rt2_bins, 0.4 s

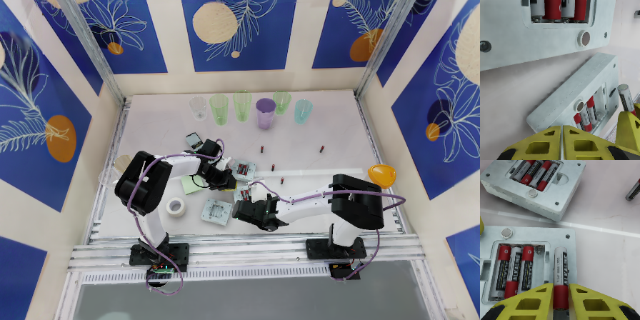R 190 -41 51, 73 6 -68, 15 -99 7, 9. L 233 43 39, -14 -66 -74, -17 -72 68, 0. Camera -203 24 971, 52 -1 -86, -3 -100 -1

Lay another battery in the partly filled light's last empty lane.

0 128 128 128 129 129 127 255 128 128 128 128 128 129 255
